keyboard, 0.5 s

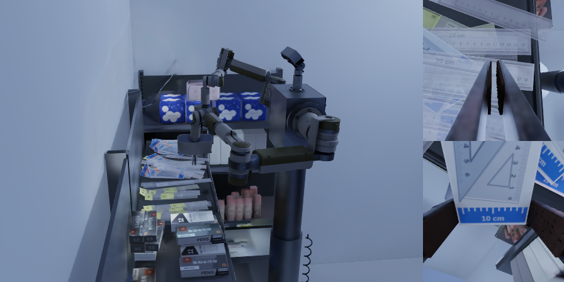R -30 730 2016, 0 100 -2, -60 2 80, 80. L -81 760 1804, -6 86 50, 100 1 10, 5. Camera 793, 0 34 94, 100 0 0

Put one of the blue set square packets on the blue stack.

R> a86 f16 w58 i1 e29 j1 x6 L> x2
